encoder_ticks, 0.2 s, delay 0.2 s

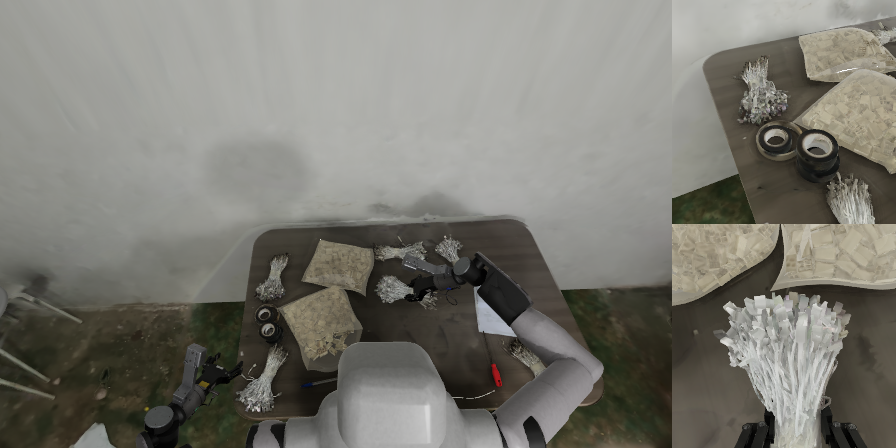R joints 54 56 -62 -92 32 38 51, 476 -153 106, 21 53 -82, 93 -36 0, 33. L joints 45 17 -57 -120 -13 26 -68, 263 420 125, 75 -31 -58, -38 -92 0, 70. Camera -91 80 1185, 63 0 -78, -3 -100 -3
2667,2686,1341,1004,2407,2484,2627,33,2555,2238,1395,681,1899,2349,1273,70

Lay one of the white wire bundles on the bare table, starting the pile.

2699,2760,1217,897,2492,2454,2488,0,2555,2238,1395,681,1899,2349,1273,70
